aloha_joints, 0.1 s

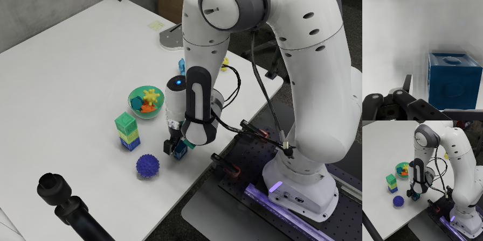R joints 9 34 -2 -151 -15 185 21, 376 70 40, 0 0 -100, -5 100 0, 87. Camera 2 508 955, 39 -47 -79, -77 -64 0
[0.162, 0.589, -0.033, -2.633, -0.261, 3.221, 0.358, 1.00]

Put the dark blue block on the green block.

[0.165, 0.623, -0.029, -2.609, -0.253, 3.233, 0.378, 1.00]
